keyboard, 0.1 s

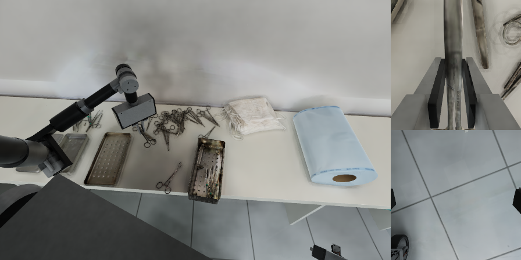R 559 933 97, 14 94 31, 90 1 -43, 82. L -225 635 522, -1 100 -1, 80 1 61, 11. Base. Head 25 50. Camera 723, 1 77 64, 100 -2 0

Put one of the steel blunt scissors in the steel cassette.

L> d9 r11 s7 e2 x6
